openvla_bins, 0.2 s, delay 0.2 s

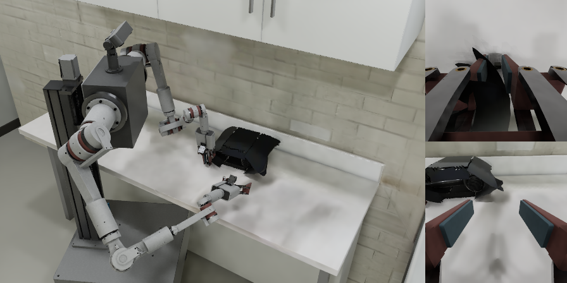R 126 172 1836, 51 -14 85, 84 32 -45, 63. L -24 97 2092, 6 75 66, -89 -26 37, 19. Camera 1290, 0 -83 -56

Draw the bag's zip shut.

128 128 128 128 128 128 210 120 126 131 131 127 126 0
